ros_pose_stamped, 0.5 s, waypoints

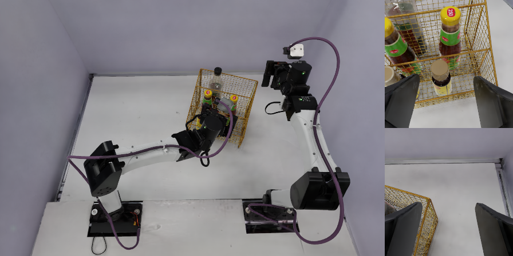R 436 -322 325, 96 -4 -28, -4 -100 1, 68. L 305 -116 231, 85 -47 -25, -48 -88 0, 68. Camera -168 2 950, 51 -1 -86, -1 -100 0
right_pose: {position: {x: 0.4365, y: -0.3222, z: 0.3247}, orientation: {x: 0.801, y: -0.012, z: 0.598, w: 0.014}}
right_gripper: {position: 0.0678}
left_pose: {position: {x: 0.3052, y: -0.1163, z: 0.2307}, orientation: {x: 0.764, y: -0.198, z: 0.595, w: 0.152}}
left_gripper: {position: 0.0678}

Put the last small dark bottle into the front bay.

right_pose: {position: {x: 0.4366, y: -0.3221, z: 0.3249}, orientation: {x: 0.801, y: -0.012, z: 0.599, w: 0.014}}
right_gripper: {position: 0.0676}
left_pose: {position: {x: 0.2543, y: -0.0823, z: 0.2737}, orientation: {x: 0.779, y: -0.192, z: 0.583, w: 0.130}}
left_gripper: {position: 0.0685}
